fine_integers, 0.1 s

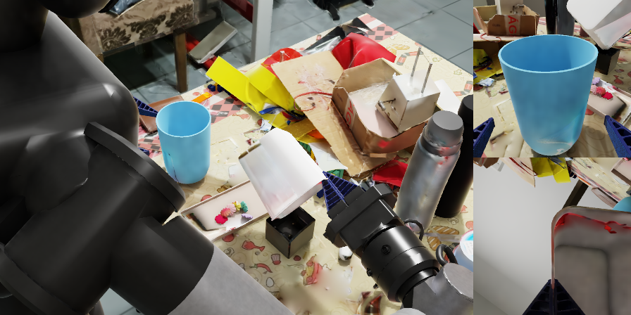R 413 -111 162, 24 97 -8, -80 15 -58, 3. L 268 217 103, 70 -70 -14, -71 -71 0, 103. Camera -103 -550 875, 42 56 -71, 80 -60 0
41301,-11136,16218,-13875,9494,5343,286,26785,21675,10253,18978,-7906,16495,10262

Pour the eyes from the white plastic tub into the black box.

41451,-11103,16258,-13821,9460,5358,0,26787,21681,10240,18974,-7927,16497,10310
